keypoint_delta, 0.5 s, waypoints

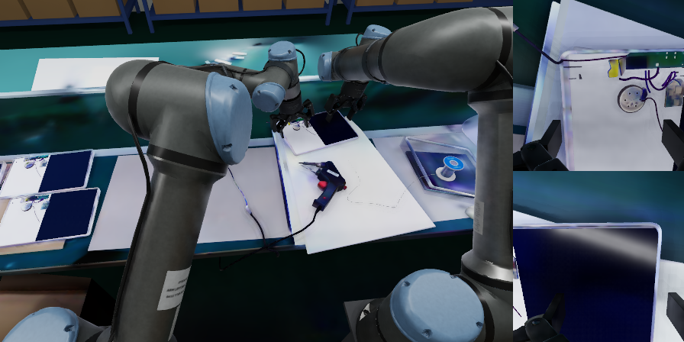R 293 693 844, -19 98 -7, 92 20 34, 87. L 130 692 783, 20 98 7, 92 -22 34, 87. Camera 727, 0 75 66, 100 0 0

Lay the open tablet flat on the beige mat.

R498507499496500496505502499 L502508501504499501496500498
